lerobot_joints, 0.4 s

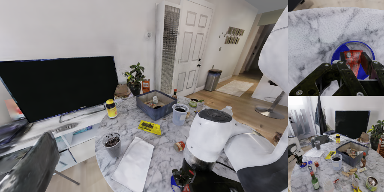R joints 31 28 8 -144 9 178 71, 344 303 31, -1 12 -99, 67 74 8, 33. Camera 331 531 529, 65 -61 -45, -69 -72 -3
{"j1.pos": 31.2, "j2.pos": 28.0, "j3.pos": 8.2, "j4.pos": -144.3, "j5.pos": 8.6, "j6.pos": 177.6, "j7.pos": 71.3, "grip.pos": 37}

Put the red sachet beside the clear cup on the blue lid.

{"j1.pos": 30.2, "j2.pos": 29.2, "j3.pos": 9.2, "j4.pos": -144.0, "j5.pos": 8.1, "j6.pos": 179.4, "j7.pos": 69.7, "grip.pos": 60}
